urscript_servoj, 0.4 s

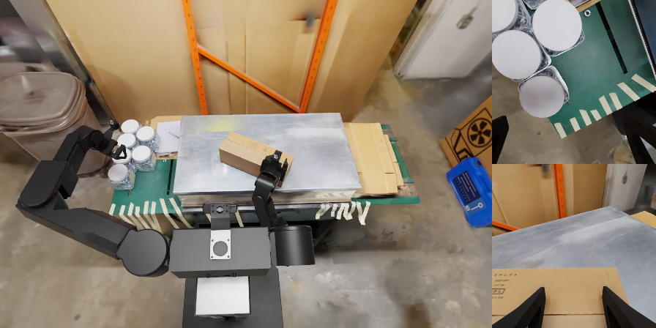R joints -12 2 19 -125 33 -34 74, 412 -230 302, 85 -44 -28, -46 -89 0, 49. L joints 97 -66 -108 67 96 -27 -68, 485 477 272, 18 -15 -97, -46 -89 5, 100. Camera -185 -48 1254, 52 -3 -86, -4 -100 2
servoj([-0.2051, 0.0326, 0.3248, -2.1815, 0.5800, -0.5860, 1.2998]) # right
rq_move(130) # right
servoj([1.6953, -1.1534, -1.8916, 1.1693, 1.6738, -0.4786, -1.1833]) # left
rq_move(0) # left

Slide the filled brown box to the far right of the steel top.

servoj([-0.2107, -0.0143, 0.3155, -2.2138, 0.6225, -0.5135, 1.3692]) # right
rq_move(129) # right
servoj([1.5974, -1.1494, -1.9270, 1.0736, 1.6008, -0.5253, -1.0587]) # left
